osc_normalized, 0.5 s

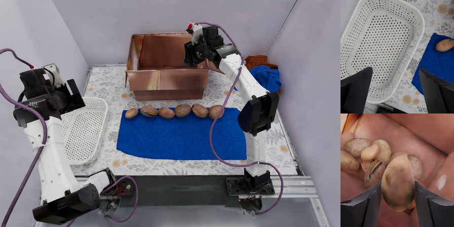R 541 -58 254, 68 51 -53, 59 -81 -2, 42. L 249 410 303, 68 29 -68, 39 -92 0, 69. Camera -126 23 852, 51 2 -86, 0 -100 -2

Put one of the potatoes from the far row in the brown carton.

[0.008, 0.022, -0.014, 0.008, 0.008, -0.005, -0.35, 0.000, 0.000, 0.000, 0.000, 0.000, 0.000, -0.50]
